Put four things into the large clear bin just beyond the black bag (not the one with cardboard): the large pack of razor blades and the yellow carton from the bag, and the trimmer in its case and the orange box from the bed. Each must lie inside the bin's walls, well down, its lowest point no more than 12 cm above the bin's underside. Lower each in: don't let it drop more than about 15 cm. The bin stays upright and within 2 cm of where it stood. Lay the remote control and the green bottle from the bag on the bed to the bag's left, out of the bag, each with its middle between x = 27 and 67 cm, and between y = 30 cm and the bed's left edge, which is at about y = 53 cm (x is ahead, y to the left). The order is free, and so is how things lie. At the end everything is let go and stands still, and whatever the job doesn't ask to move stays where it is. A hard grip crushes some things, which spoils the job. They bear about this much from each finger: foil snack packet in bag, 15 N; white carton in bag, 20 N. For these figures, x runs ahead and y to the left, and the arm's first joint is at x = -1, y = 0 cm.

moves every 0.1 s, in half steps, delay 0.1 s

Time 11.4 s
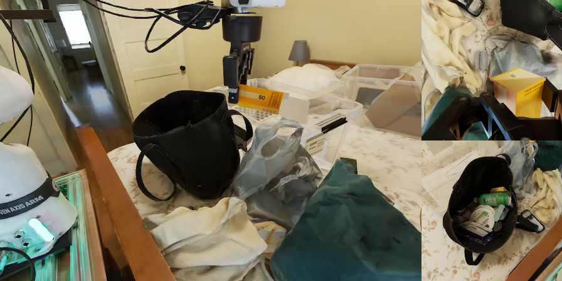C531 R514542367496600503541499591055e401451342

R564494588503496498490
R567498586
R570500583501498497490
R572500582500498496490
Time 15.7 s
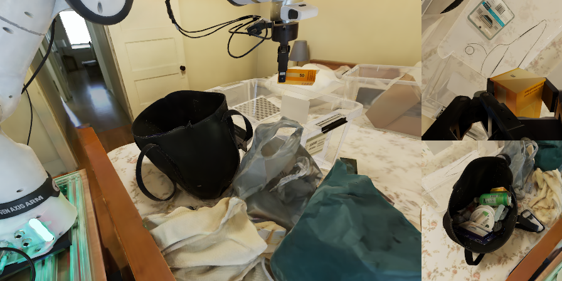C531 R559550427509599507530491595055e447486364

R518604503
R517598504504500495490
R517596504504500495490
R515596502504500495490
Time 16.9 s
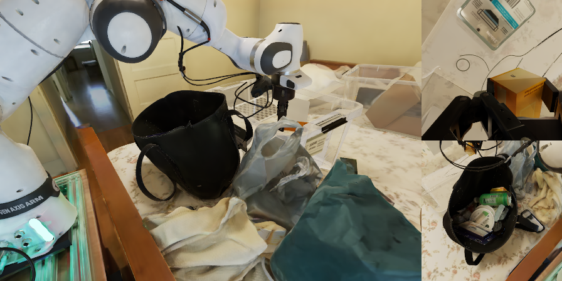C531 R563596427508599508531490594055e455502366

R526594508503498493490
R529594505503498493490
R528590504503498493490
R526580505503496493490
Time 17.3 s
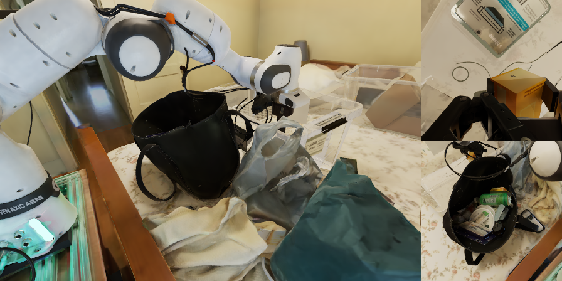C531 R565610426508599508532490594055e458511367

R526566505503496493490
R523540507503496493490
R523530507503496493490
R521526508503494493490
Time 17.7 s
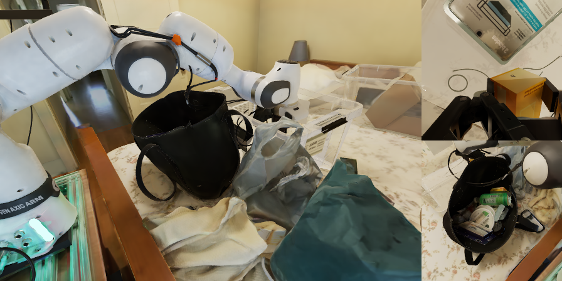C531 R566621426508599507533490594055e459519368

R520526506503494493490
R517524504501494494490
R517524504501496494490
R517522504501496494490
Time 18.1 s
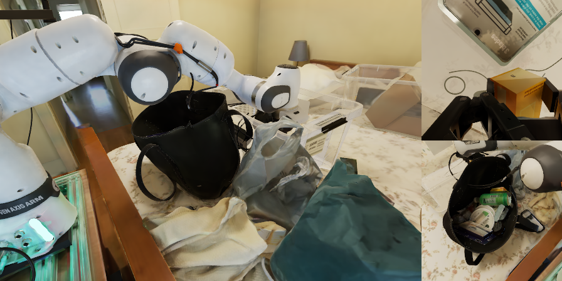C531 R567624426508599508532490594055e459523369

R515518505502496496490
R514516503502496496490
R513514502502496496490
R511510503502494496490
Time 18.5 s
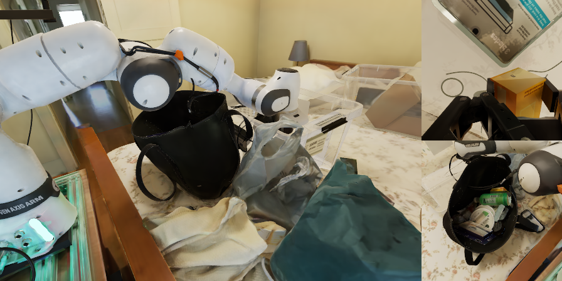C531 R568627426509599508533490594055e459526369

R511508503502494496490
R509506504502494496490
R508504502502496496490
R508502502502496496514
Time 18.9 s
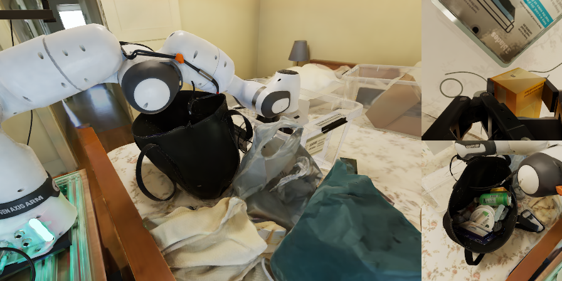C531 R568628426509599508532490594055e459528370

R508502502502496496513
R508502502502496496513
R508502502502496496508
R507502503
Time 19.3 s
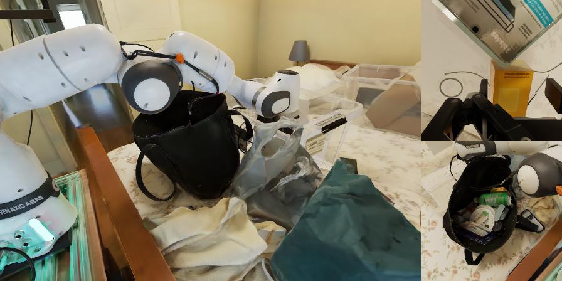C531 R568628426509599508532490594068e459528370

R504504502
R501504502
hold
hold
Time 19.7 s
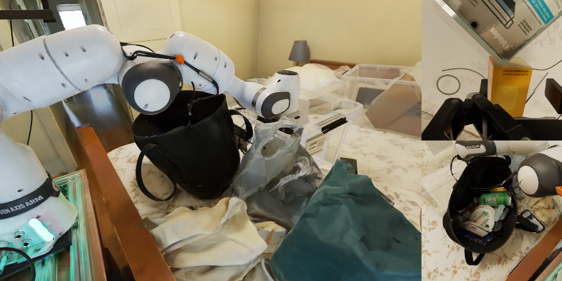C531 R569628426511599508530489595068e459528369

hold
hold
hold
hold
hold
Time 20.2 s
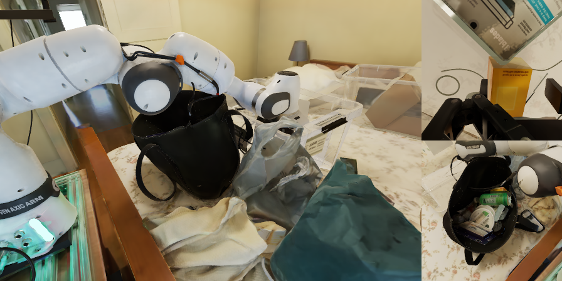C531 R569628427511599509530488595068e459528369

hold
R493466500
R488432503
R479386504
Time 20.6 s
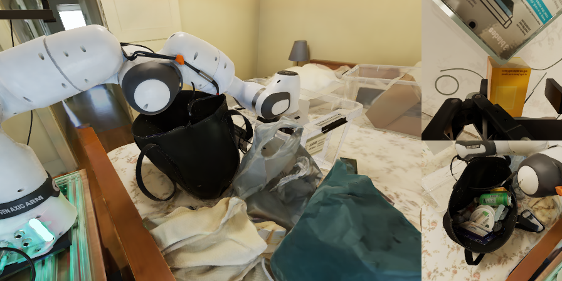C531 R569627427511599509530488595068e459527369

R467348504
R458328500496496505485
R446324493495494508485
R442328486492490510487
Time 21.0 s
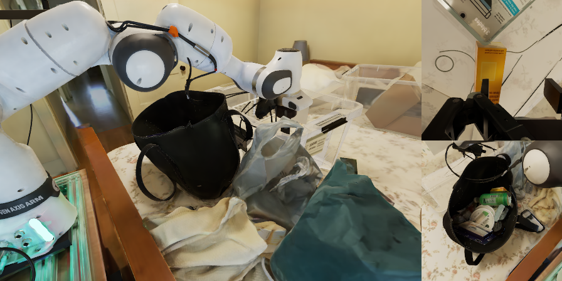C531 R570607429514598511528486595061e458514369

R441334485492484510500
R444338485492480510500
R447340486492478510500
R447340483492476510500
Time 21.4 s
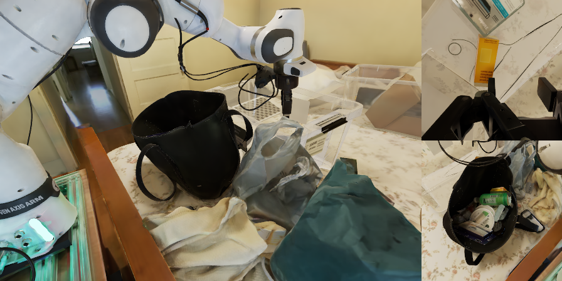C531 R567582429513599509522489597053e453499367

R448340480492474510500
R439344470494474509500
R430350459494472509500
R409374441494472509500
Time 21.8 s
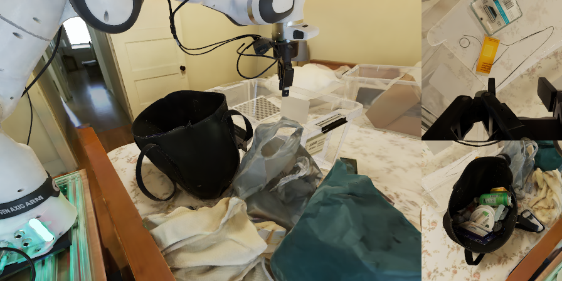C531 R562561428511599507511492599053e449490366

R392398424494472509500
R383434417494474509500
R379460415492478510500
R380478419493480507500
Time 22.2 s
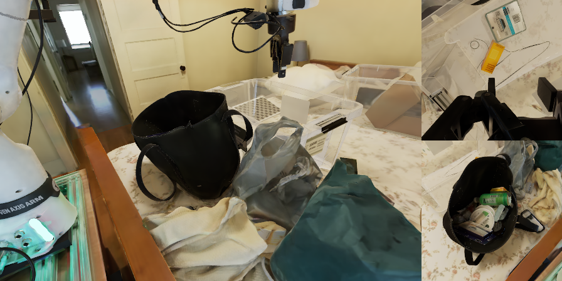C531 R551542419508599507496493600053e439475359

R384490423493482504500
R389496427494484501500
R391498426496486500500
R394498427496486500500
